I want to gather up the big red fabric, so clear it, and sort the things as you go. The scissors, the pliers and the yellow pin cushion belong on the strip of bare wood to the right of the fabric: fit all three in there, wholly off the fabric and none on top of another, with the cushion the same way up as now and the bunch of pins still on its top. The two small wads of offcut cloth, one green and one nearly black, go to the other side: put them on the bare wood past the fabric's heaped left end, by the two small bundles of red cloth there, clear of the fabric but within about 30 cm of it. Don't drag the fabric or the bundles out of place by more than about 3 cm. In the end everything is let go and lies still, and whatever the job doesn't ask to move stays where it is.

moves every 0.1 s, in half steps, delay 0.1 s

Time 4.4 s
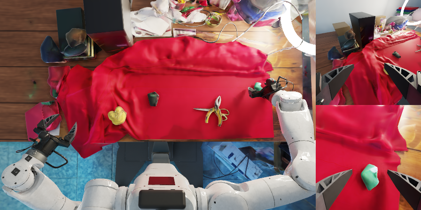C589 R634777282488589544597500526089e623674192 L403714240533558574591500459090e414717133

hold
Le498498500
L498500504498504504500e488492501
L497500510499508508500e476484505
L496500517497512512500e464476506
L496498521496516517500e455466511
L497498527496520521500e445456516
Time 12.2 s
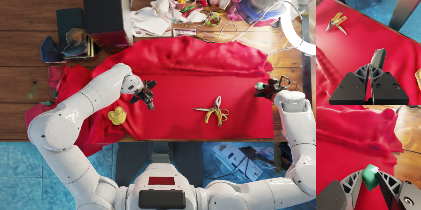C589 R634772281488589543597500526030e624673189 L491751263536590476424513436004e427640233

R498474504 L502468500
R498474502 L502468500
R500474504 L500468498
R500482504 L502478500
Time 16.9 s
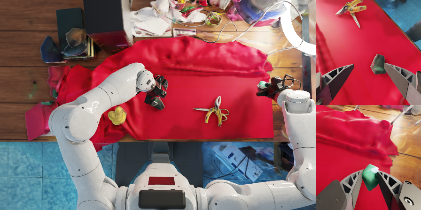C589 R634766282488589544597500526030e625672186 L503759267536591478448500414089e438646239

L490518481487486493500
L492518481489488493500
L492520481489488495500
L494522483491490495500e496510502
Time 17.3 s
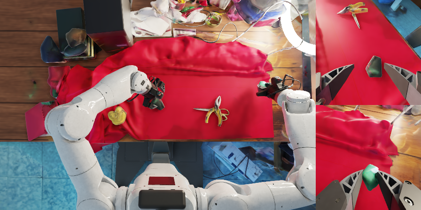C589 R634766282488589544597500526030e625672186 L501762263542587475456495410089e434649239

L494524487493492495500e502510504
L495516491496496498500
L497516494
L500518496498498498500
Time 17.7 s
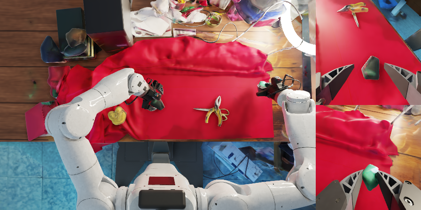C589 R634766282488589544597500526030e625672186 L500766261545585473460493409089e433651239

L498518496
L498516498
L498516500e517500504
L498516498e521500506
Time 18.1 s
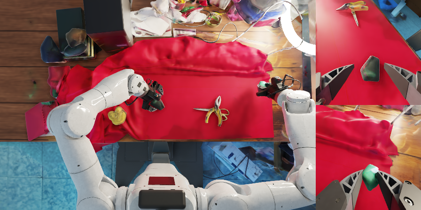C589 R634766282488589544597500526030e625672186 L500769260547584473460492409089e434653240

L498514500
L500510504
L500512502
L500512500
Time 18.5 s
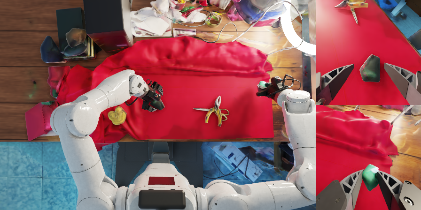C589 R634766282488589544597500526030e625672186 L500771260546584473460492409089e437653241

L498510498e516498502
L498510500e518496502
L498508502
L500504504
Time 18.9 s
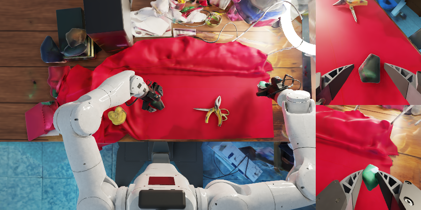C589 R634766282488589544597500526030e625672186 L500773260546584472460492409089e439654241

L500504500
L500506500
L500508500
L500508500e518498502
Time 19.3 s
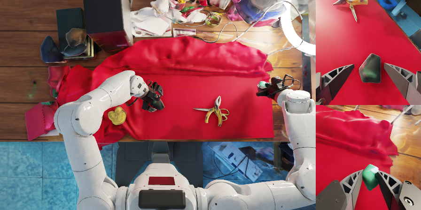C589 R634766282488589544597500526030e625672186 L500774260546584473460492409089e439654241

L500508500e520496502
L498506502
L500504504
L500504504
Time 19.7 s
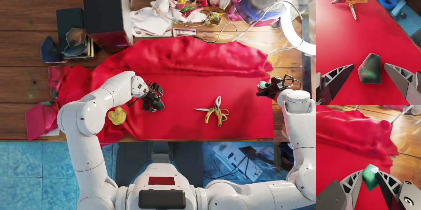C589 R634766282488589544597500526030e625672186 L500775260546584472460492409089e442654242

L500506502
L500508500
L500506500e518496502
Le516494500
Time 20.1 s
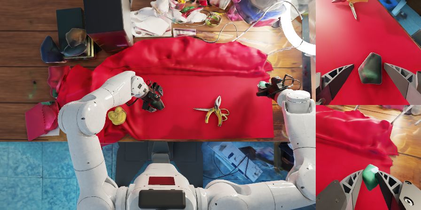C589 R634766282488589544597500526030e625672186 L500776260547584472460492409089e442654242

hold
L500498504
L500498504
hold
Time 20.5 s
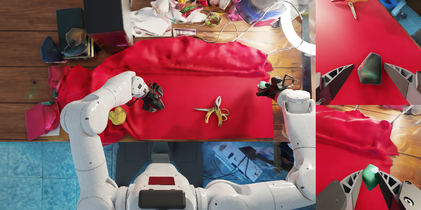C589 R634766282488589544597500526030e625672186 L500776260546584472460492409089e444654242

hold
hold
L500500500500498500460
L500500500500498500460
L498500498500500500460
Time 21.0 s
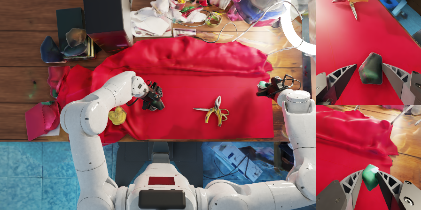C589 R634766282488589544597500526030e625672186 L500776260546584473461492408066e444654242

L498500500500500500460
L498502500500500500460
L498502498498500502464
L500502498498500502466
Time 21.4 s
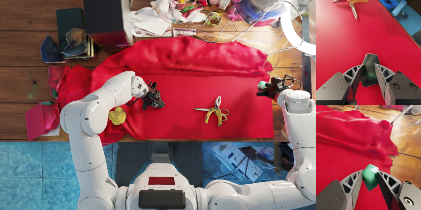C589 R634766282488589544597500526030e625672186 L500776260546584473461492408034e444653242

L502502498500500500467
L502502498500500500467
hold
L500488500
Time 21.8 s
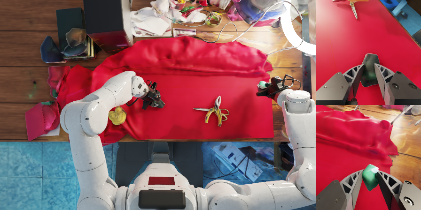C589 R634766282488589544597500526030e625672186 L500776260546585473461492408033e444653242

L500478500
L502468504
L503466508
L503466508
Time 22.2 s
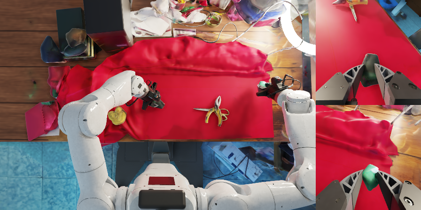C589 R634766282488589544597500526030e625672186 L499772260545585472461491409033e443651241

L503466508
L505476506
L502488504
L502496502
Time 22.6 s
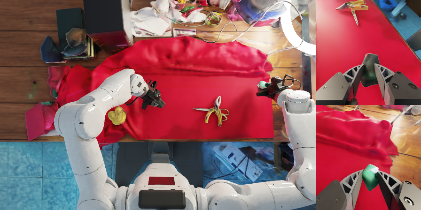C589 R634766282488589544597500526030e625672186 L500768260546585473461492408033e443647240

L502496504
L502496504
L502496504
L500496502
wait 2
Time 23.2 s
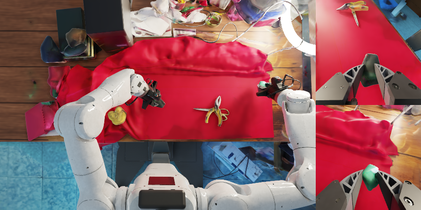C589 R634766282488589544597500526030e625672186 L500767261546585473461492408033e442647240

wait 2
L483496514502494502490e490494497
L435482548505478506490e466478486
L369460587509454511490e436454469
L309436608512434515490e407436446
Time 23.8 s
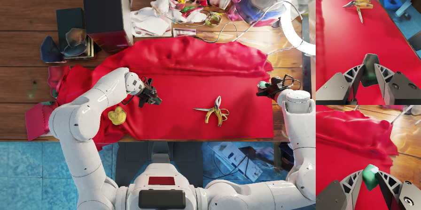C589 R634766282488589544597500526030e625672186 L491765266546586479471492404033e437644237

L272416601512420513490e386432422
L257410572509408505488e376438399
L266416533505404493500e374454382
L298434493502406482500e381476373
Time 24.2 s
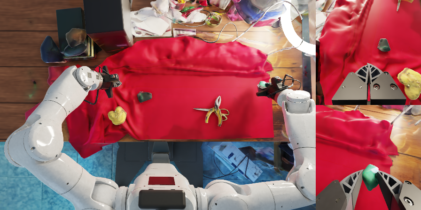C589 R634766282488589544597500526030e625672186 L446750283543590511530497405000e418633224

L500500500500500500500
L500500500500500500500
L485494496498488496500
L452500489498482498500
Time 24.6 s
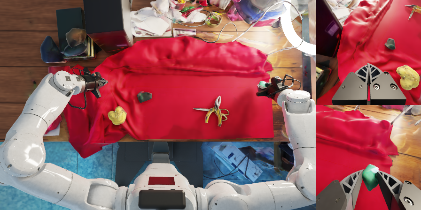C589 R634766282488589544597500526030e625672186 L433746283543588520550495413000e408631215

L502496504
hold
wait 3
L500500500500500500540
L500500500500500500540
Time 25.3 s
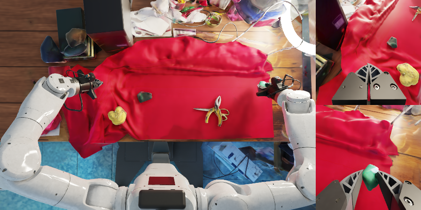C589 R634766282488589544597500526030e625672186 L430745282543588521553495415005e406631212

L500500500500500500540
L500500500500500500540
L500500500500500500540
L500500500500500500531
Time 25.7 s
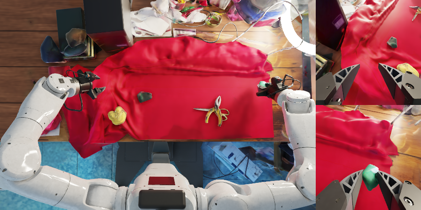C589 R634766282488589544597500526030e625672186 L430745282543588521553495415067e406631212

L500500500500500500514
hold
hold
hold
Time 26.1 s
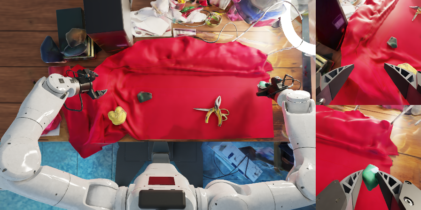C589 R634766282488589544597500526030e625672186 L430745282543588521553495415089e406631212

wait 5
L510508497e498504502
L537526490498502498500e493516507
L574550477494506497500e488532515
L603566466492510499500e484546522
L624568454494510499500e482556522
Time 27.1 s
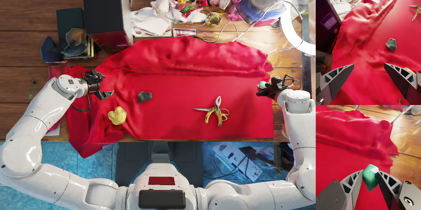C589 R634766282488589544597500526030e625672186 L440752281543588519552493415089e404635214

L633560449498512496500e478564519
L629546447500512498500e478568515
L616528455504512500500e479566510
L600512462508510499500e480560504
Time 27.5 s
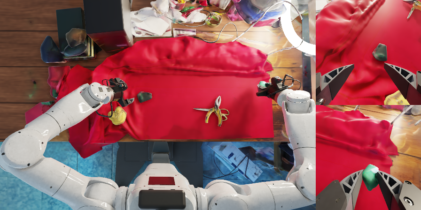C589 R634766282488589544597500526030e625672186 L464762272544589516546494412089e400647217

L577502473510508499500e482552500
L554496482508506499500e486540498
L531496490506502499500e492524497
L513498494e496510498
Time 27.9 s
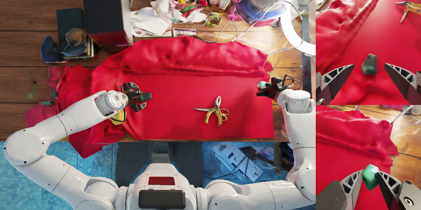C589 R634766282488589544597500526030e625672186 L478762268544587520543499410089e397656218

L504500496
hold
hold
hold
L496534504500502500500e510512515
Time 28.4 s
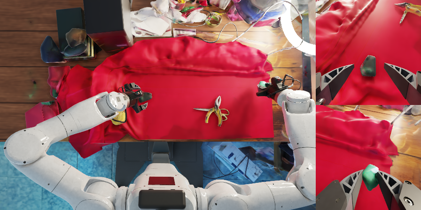C589 R634766282488589544597500526030e625672186 L479762268544587521543500410089e397658218

L491596507500506500500e529538539
L488618497498508502500e533546545
L490576485496504502500e521530526
L499524490
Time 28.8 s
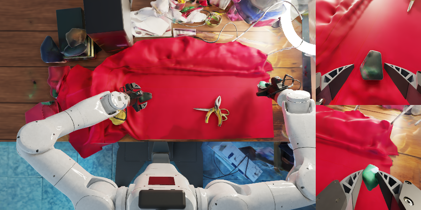C589 R634766282488589544597500526030e625672186 L478776269545587520540501408089e401662223

hold
hold
hold
L500500500498500500495
L500500500498500500495
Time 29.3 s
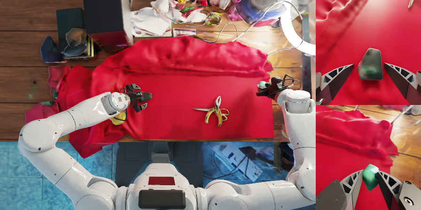C589 R634766282488589544597500526030e625672186 L478778269545587520539500408089e402663224

L500500500500500500490
L500500500500500500490
L500500500500500500490
L500500500500500500490
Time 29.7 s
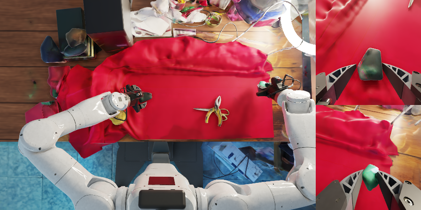C589 R634766282488589544597500526030e625672186 L478778269545587519539500408076e402663224

L500500500500500500490
L500500500500500500490
L500500500500500500490
L500500500500500500490
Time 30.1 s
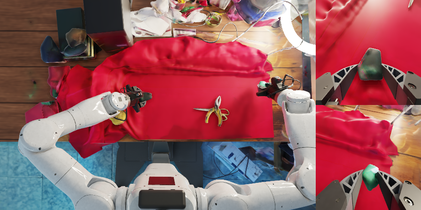C589 R634766282488589544597500526030e625672186 L478778269545587519539500408061e402663224

L500500500500500500490
L500500500500500500490
L500500500500500500490
L500500500500500500490
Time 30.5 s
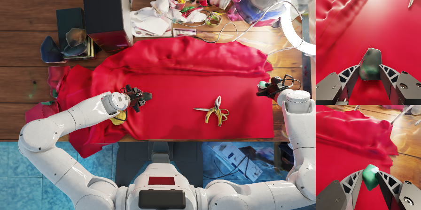C589 R634766282488589544597500526030e625672186 L478778269545587519539500408046e402663224

L500500500500500500490
L500500500500500500490
L500500500500500500490
L500500500500500500490
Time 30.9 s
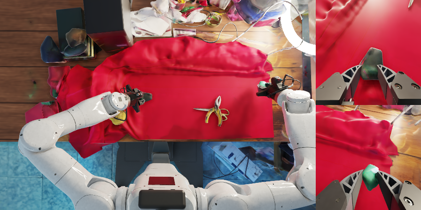C589 R634766282488589544597500526030e625672186 L478778269545587519539500408038e402663224

L500500500500500500490
L500500500500500500495
L500500500500500500495
L500500500500500500495
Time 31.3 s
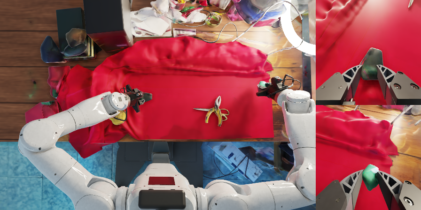C589 R634766282488589544597500526030e625672186 L478778269545587519539500408037e402663224

L500500500500500500505
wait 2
L500488500
L500476500
L500468502
L500468502e508460501
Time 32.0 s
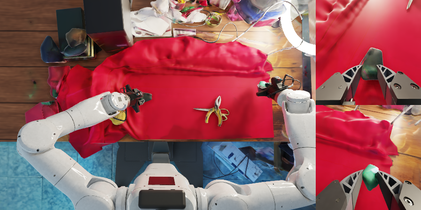C589 R634766282488589544597500526030e625672186 L478776268545587519539500408037e402661223

L500468502e512458503
L501466506
L503466506
L500468502
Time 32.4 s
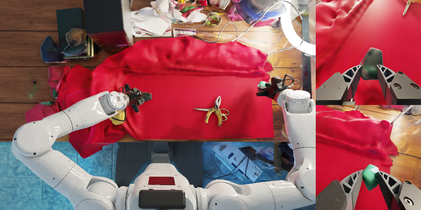C589 R634766282488589544597500526030e625672186 L478770268545587519539500408037e402655223

L500468502
L500468502
L502468502
L502468502
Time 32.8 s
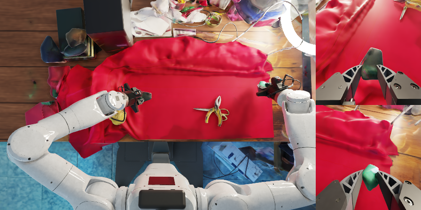C589 R634766282488589544597500526030e625672186 L478764268545587519539500408037e401652220

L502466502
L502466504
L502478504
L500490504
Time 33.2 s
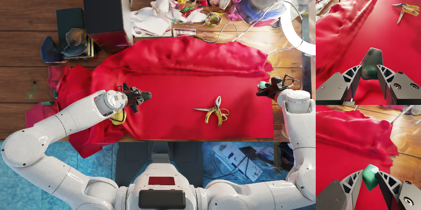C589 R634766282488589544597500526030e625672186 L478758268545587519539500408037e400650218

hold
hold
hold
L494498505e498498498
L474496519502494504500e495494493
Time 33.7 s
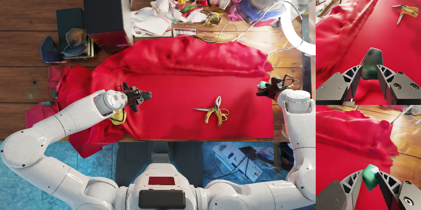C589 R634766282488589544597500526030e625672186 L478758268545587519539500408037e399649217

L444492541507486507500e490488483
L414486558509480509500e485484474
L385478571509474511500e482480466
L360468578512468513500e479478458
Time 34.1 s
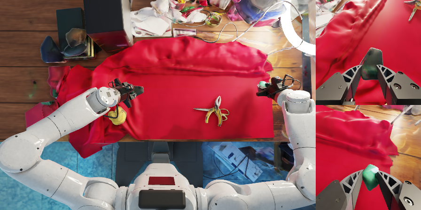C589 R634766282488589544597500526030e625672186 L465756277538589527548506413037e397647214

L336458581515462512500e474478449
L313450576515456512500e473482441
L296442566515452510500e470486435
L284438551517450508500e470492431
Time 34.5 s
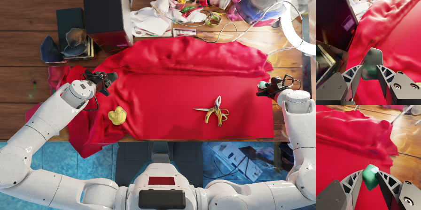C589 R634766282488589544597500526030e625672186 L430749291520588542569518430037e392644203

L276440530517448506500e470500427
L275444506514446502500e471510425
L283454485514444498500e471520427
L297468469513446494500e474530431
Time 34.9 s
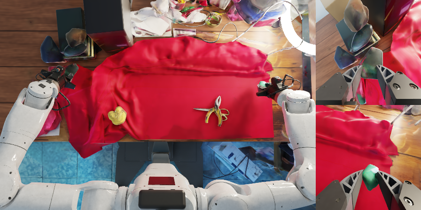C589 R634766282488589544597500526030e625672186 L385739294499584554589526462035e387645189

L313486453511448493505e477540438
L334506442509450489500e480550446
L358524442508454485500e481556456
L385540445506458483500e484562468
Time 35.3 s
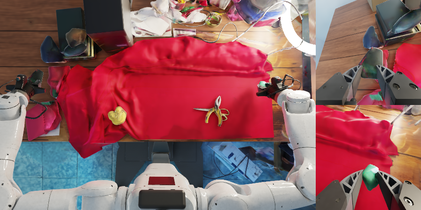C589 R634766282488589544597500526030e625672186 L348739283483582555598522497034e382653178

L410554450504464483500e490564479
L435562461504468483505e493562491
L457566475502472484500e496560502
L473564489502478484500e498558514
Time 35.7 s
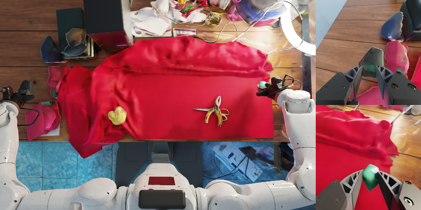C589 R634766282488589544597500526030e625672186 L331752272479584551597511522031e380665175

L484558502502484486505e501552524
L493550511499488488500e503544530
L500544518497490490500e506536536
L503530530499492494500e507526540
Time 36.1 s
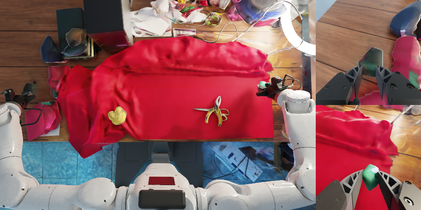C589 R634766282488589544597500526030e625672186 L328764271482586547594502534028e380675179

L504514538502494496505e507518540
L503506540e508514537
L502500536500498500505e508510535
L504496532500498500505e507506529
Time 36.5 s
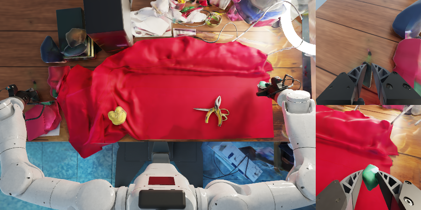C589 R634766282488589544597500526030e625672186 L328768276482587545593500537022e382679186

L501492528e507502523
L498494518500500500505e504500520
L499496512e503500512
L499496506500500502505e500500504
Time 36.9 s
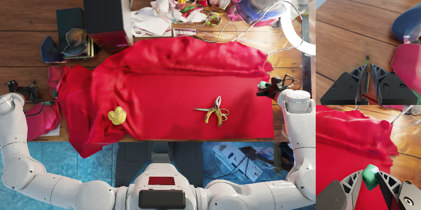C589 R634766282488589544597500526030e625672186 L329768281482587545593500537015e383679190

hold
L498500500500500500505
hold
L498500500500500500505
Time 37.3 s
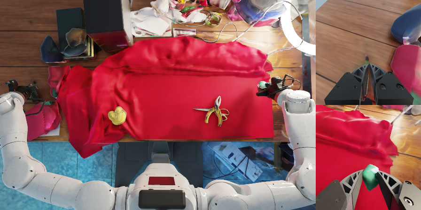C589 R634766282488589544597500526030e625672186 L329768281482587545593500537009e383680191

hold
L500500500500500500505
hold
L500500500500500500505
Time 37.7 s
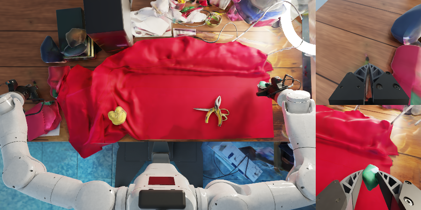C589 R634766282488589544597500526030e625672186 L328767281482587546593500537004e383680191

hold
L500500498500500500505
hold
hold
